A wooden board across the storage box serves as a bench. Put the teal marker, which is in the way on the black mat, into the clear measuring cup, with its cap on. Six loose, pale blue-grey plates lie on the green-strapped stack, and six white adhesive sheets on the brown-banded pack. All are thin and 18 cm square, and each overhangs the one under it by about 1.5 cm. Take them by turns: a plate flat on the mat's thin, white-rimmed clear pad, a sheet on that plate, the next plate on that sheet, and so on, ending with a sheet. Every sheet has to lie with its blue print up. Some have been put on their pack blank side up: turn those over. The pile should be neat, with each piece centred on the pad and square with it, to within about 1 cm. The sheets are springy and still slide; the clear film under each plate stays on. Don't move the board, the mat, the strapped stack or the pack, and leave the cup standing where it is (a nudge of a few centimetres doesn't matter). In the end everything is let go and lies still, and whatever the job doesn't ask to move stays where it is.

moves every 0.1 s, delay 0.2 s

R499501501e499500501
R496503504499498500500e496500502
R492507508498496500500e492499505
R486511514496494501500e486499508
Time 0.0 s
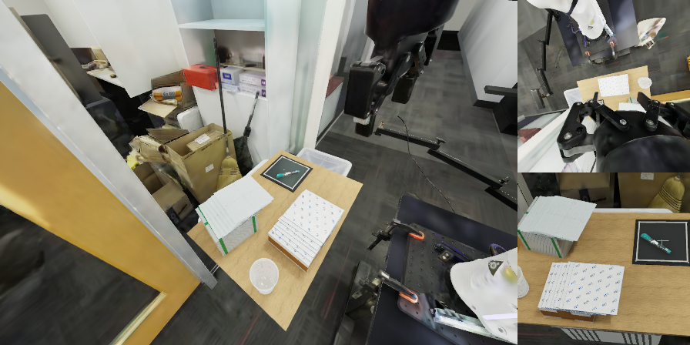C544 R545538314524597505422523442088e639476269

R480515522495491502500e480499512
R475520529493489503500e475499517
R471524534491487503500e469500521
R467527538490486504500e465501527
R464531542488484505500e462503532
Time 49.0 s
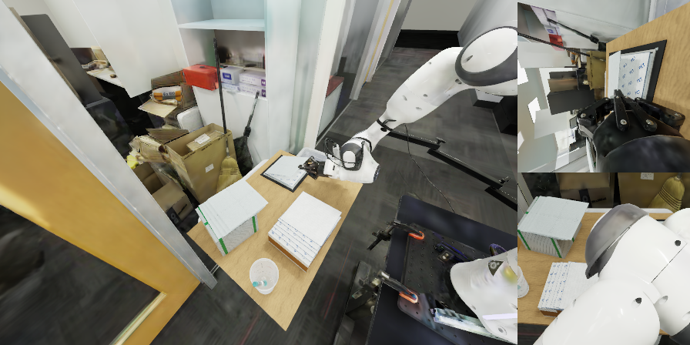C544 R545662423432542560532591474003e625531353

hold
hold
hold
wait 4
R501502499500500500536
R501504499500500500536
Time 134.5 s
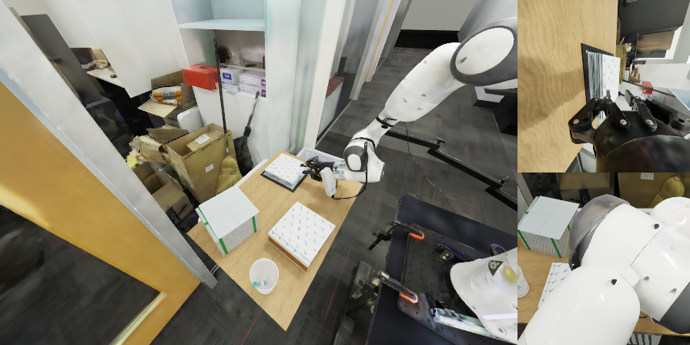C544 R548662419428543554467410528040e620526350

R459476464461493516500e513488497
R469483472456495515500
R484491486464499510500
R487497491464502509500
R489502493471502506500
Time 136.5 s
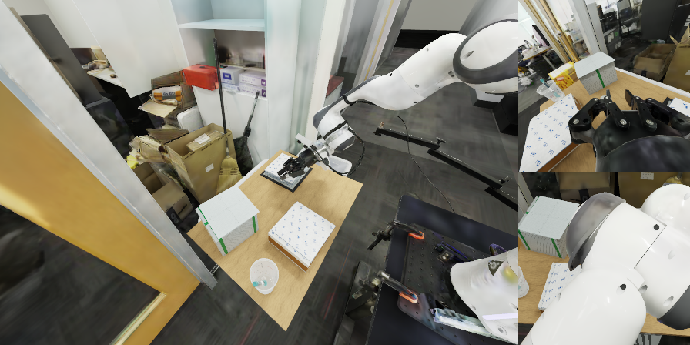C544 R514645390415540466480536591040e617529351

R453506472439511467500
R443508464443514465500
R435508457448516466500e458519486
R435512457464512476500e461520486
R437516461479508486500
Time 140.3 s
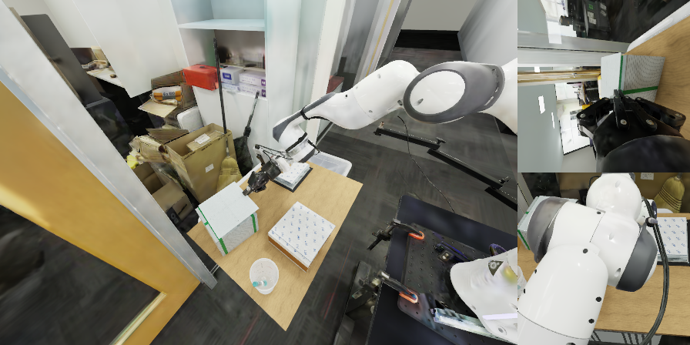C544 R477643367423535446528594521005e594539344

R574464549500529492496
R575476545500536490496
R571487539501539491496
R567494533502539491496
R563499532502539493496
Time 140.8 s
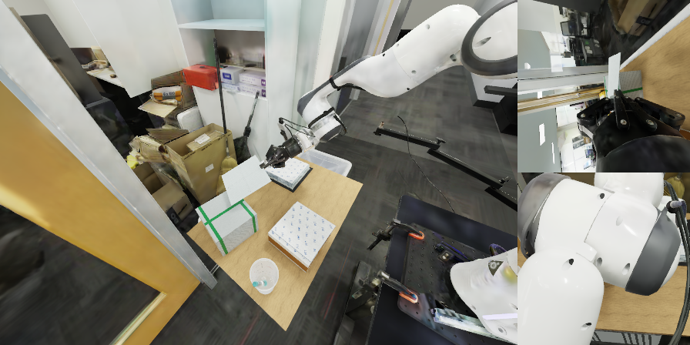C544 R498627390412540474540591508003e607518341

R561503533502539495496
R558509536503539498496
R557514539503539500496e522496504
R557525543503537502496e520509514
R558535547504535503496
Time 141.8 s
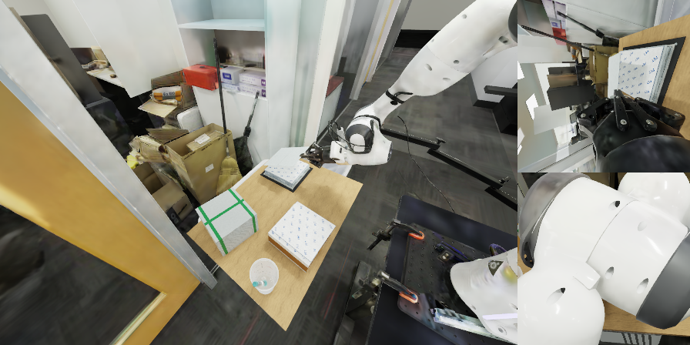C544 R546642419430545556535589472003e620510341

R487516513503499502496e506525516
R486506512503499502496
R487501510503499502496
R488500509503499502496
R489501508502499502496
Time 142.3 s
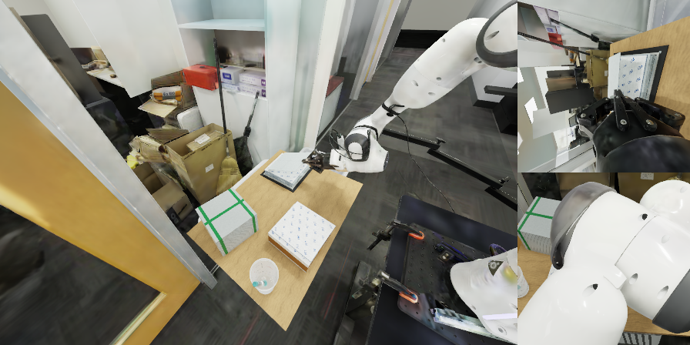C544 R548652422431545557534589471003e621518347

R492502506
R495504504
R498504502
R499502500
hold
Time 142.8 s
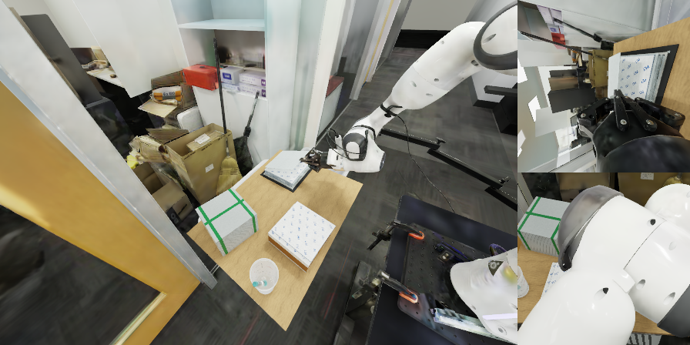C544 R546652424431543558533590473003e622520348

R499498498
R499498498
R500498498
R500498498
R500498499
R501498499
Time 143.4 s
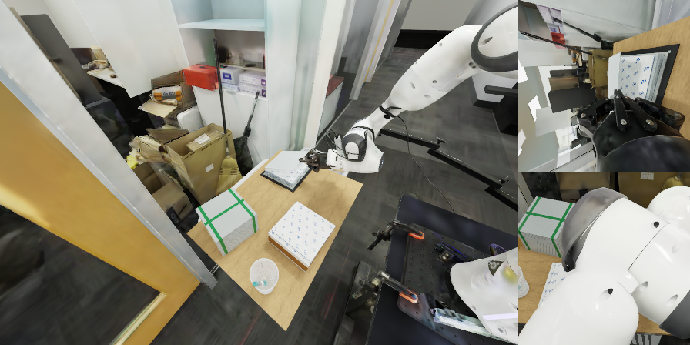C544 R545652424430542558533591473003e622521348

R501498499
R501498499
R501503499500501500496
R501507498500503500496
R501511498
R501515498500503499496
R501514499501503499496
R501512500501503499496
R500509502501503500496
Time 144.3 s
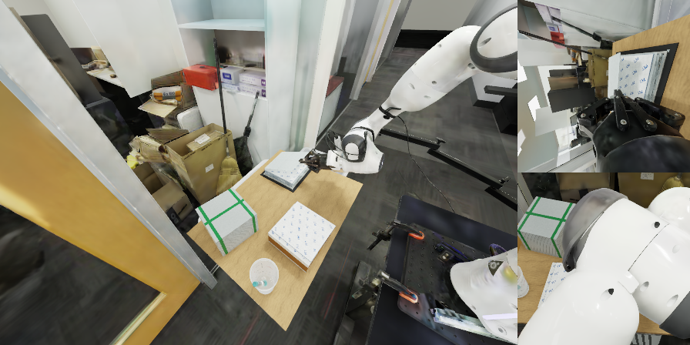C544 R545653424430543557533590473003e622522349

R500507503502503500496
R500506503502503500496
R500506503502503500496
R500506502
R499504502
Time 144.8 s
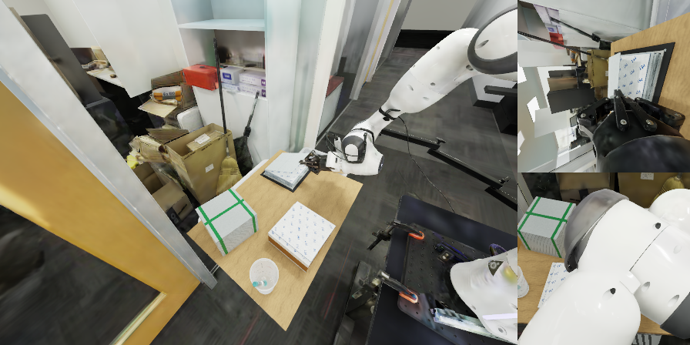C544 R546654423431543558533590472003e622522349

R499502502
R500500502
hold
hold
hold
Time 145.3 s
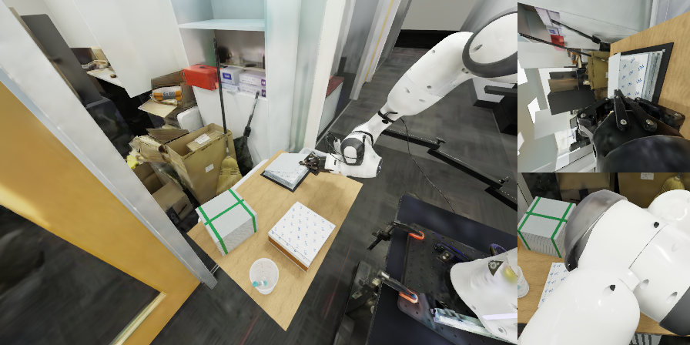C544 R545656424432542560533591473003e621524349

hold
hold
R500502499499500500536
R500504499499500500536
R501513498499500500534
R503521497500500500524
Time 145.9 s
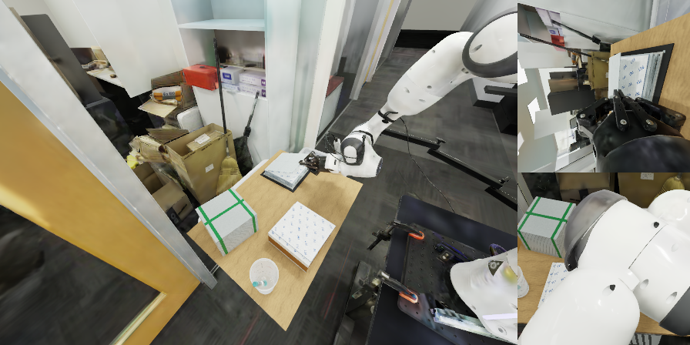C544 R546656424432542560533591473011e621524349

R510523491500500500514
R516521486
R518505479500499500500e518496502
R517488473500498500500e522482495
R510482458499488499500
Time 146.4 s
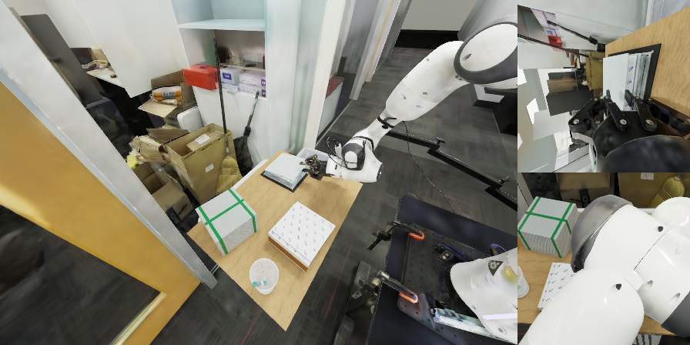C544 R548662422433543560533590472040e621527351

R502479444498479497500
R498482438496469496500
R496486438495464496500
R498490442494461496500
R499493446494461496500
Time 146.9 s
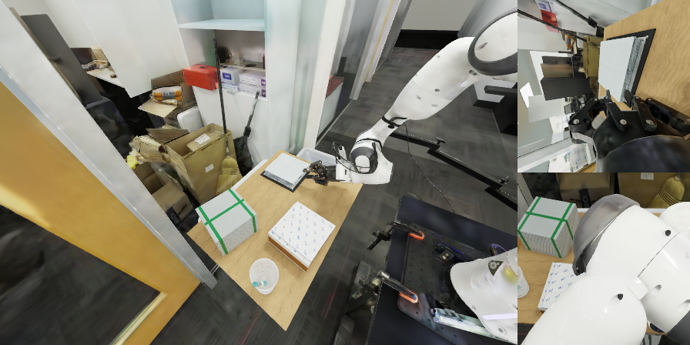C544 R549661405421546540542589482040e625523350

R501496448495460496500
R502498450495460497500e506498500
R502498452496460500500e503504502
R501498455496461503500
R502501456495461505500
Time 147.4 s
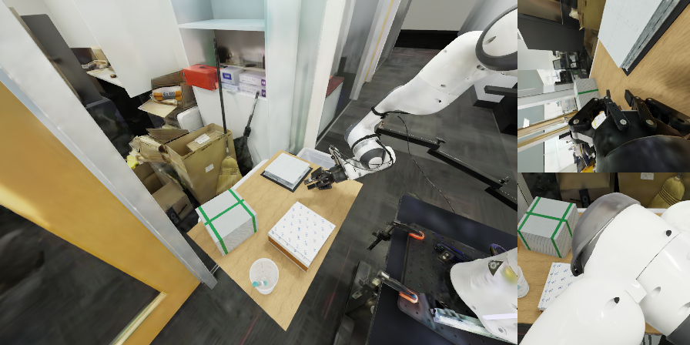C544 R547661388413549498549587502040e627522349

R502505455495461506500
R501508452494461507500
R501510449494460508500
R504511448494468506500
R506512448495476504500
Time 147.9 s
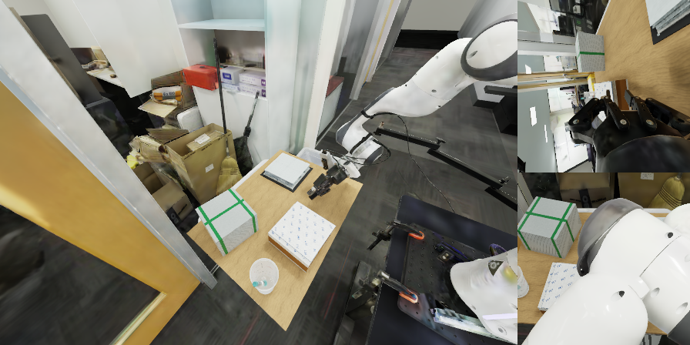C544 R547660370421541453535591521040e625526351

R508511458497485502500
R509507467499491501500
R510502480500494501500
R510498488500496500500
R510497494500497500500
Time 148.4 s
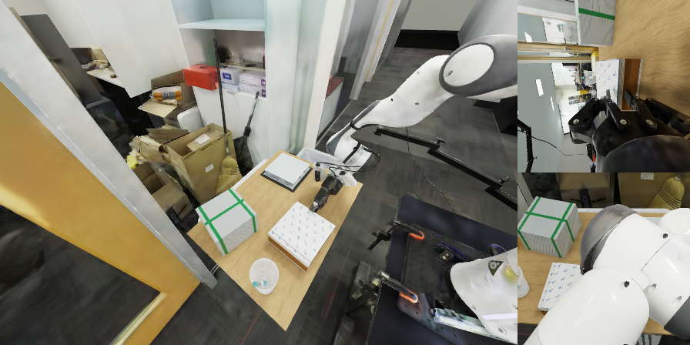C544 R546664354433534435525594523040e620533353

R509497495501497500500
R509497495501497500500
R509496495500497500500
R508496496
R506495498
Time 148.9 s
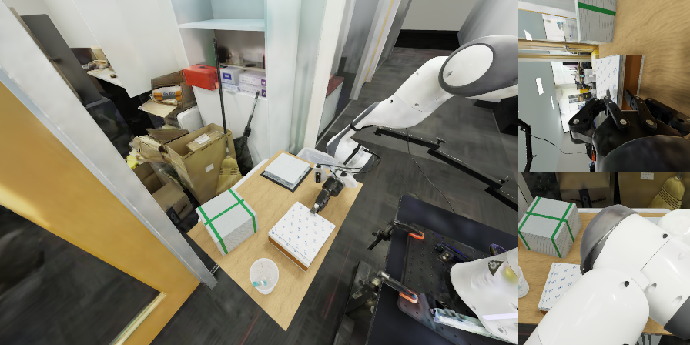C544 R547665352433534434525594524040e620533353

R504495499
R502495500
R500496500
R499497500
R498499500
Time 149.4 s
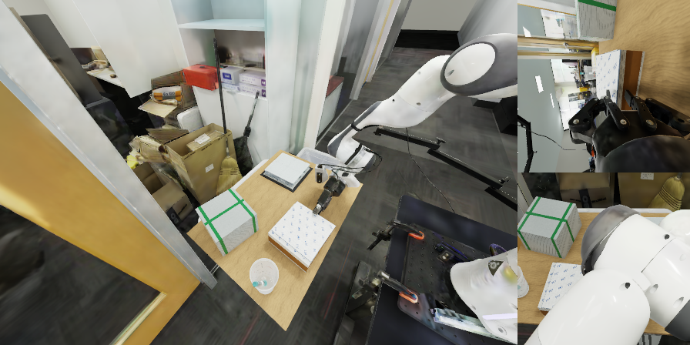C544 R549664351434534433524594524040e621533353

hold
R498500500
R498500500
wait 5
R500502500500500500460
R500503500500500500460
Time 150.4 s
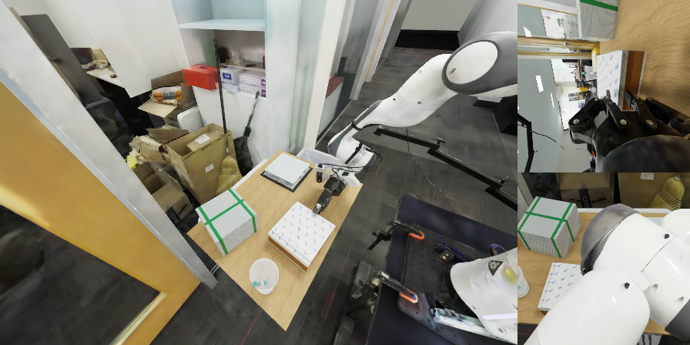C544 R549663351435534432524594524040e621532353

R500503500500500500464
R500503501500500500474
R500503501500500500485
R500503501500500500495
R500491501500500499495
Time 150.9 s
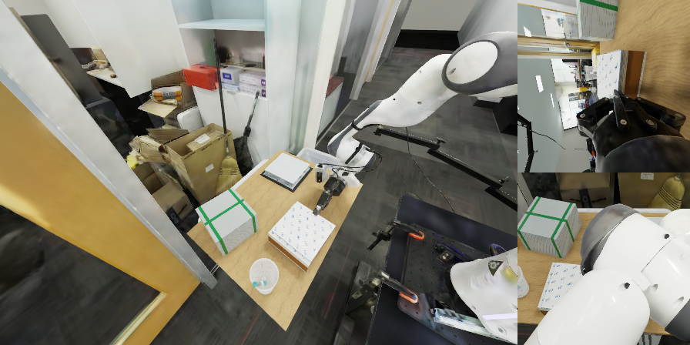C544 R549663351435534432524594524004e621532353

R499477501
R498451505
R498428508501501499500
R497419522502510496500
R497419534504520492500
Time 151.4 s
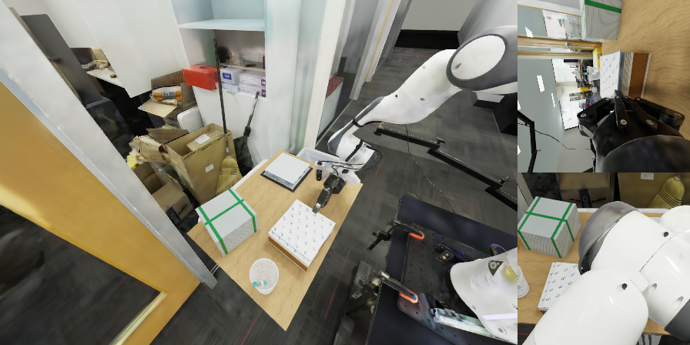C544 R547658352434533432523594524002e622528351

R497436543504530490498
R498455546504537489498
R499475546504541490498
R499487546503542491498
R499495547502542492498
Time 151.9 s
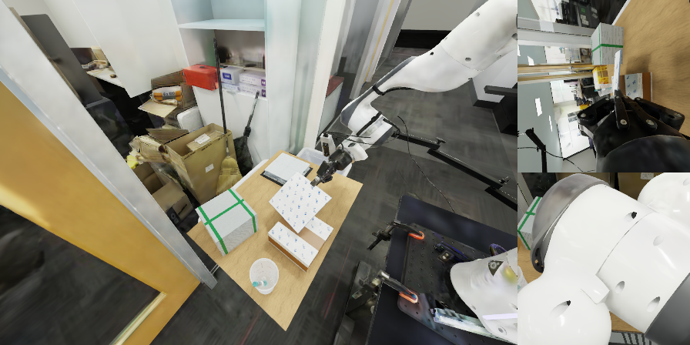C544 R545634369421541454537591519002e626508340

R499498549502542493498
R499499550502542496498
R500501551503542497498
R501503552503541499498
R501506552504541500498
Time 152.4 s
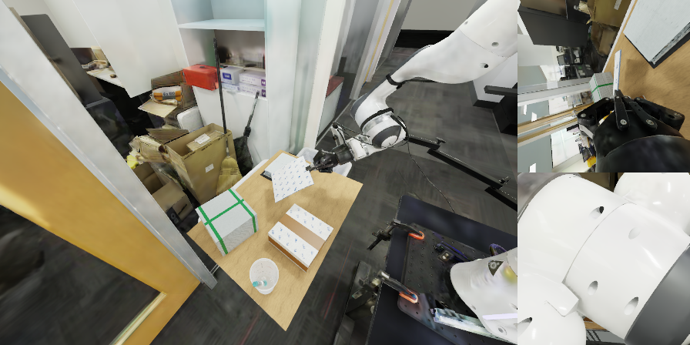C544 R543633389412548502548588496002e626501334

R500511558504540502498
R498518565504539502498
R495527567502528501498
R494535568501519500498
R495539555501510498498
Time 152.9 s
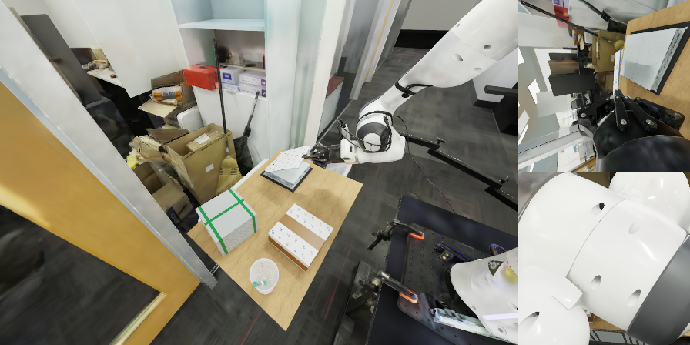C544 R543632409423542548535591476002e624503336

R497541542501506497498e492543529
R498534525500504496498e494532520
R498524514500503496498
R499515509500503496498
R500508507500502496498
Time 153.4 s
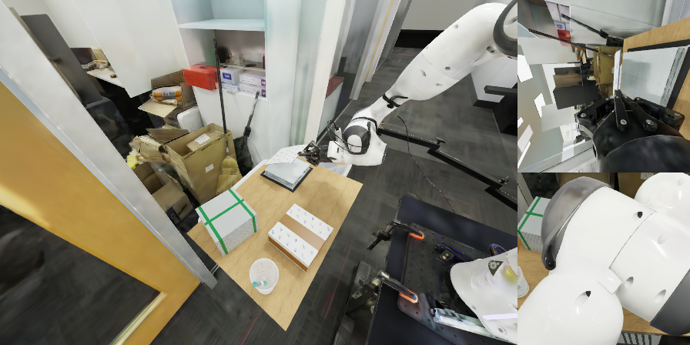C544 R542642424427540556530592474002e622514344

R500506505500502496498
R500506504500502496498
R499505502500502497498
R497505500
R497504499
